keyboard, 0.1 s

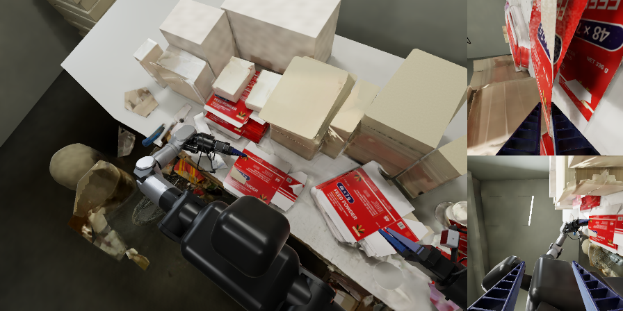R 242 804 23, -69 0 72, 0 100 0, 69. L -208 1116 374, 88 34 -33, -31 94 15, 16. Camera 1176, -22 92 32, 97 23 0

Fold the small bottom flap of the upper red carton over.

L> a1 f7 i1 j4 z9
